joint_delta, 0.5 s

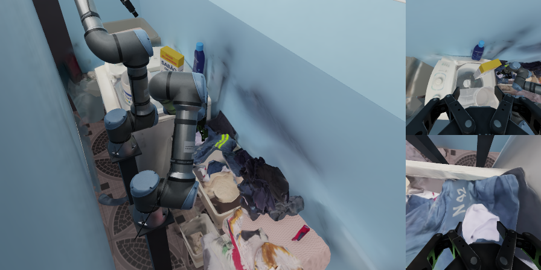R joints -34 -130 -100 -42 92 230, 449 208 118, -5 0 -100, -9 100 0, 87. L joints -1 -83 -64 -124 62 89, 263 596 758, 47 -2 -88, 1 -100 3, 88. Camera -124 -990 1306, 33 67 -66, 89 -45 0

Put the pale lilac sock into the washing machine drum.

R500494500507500501500
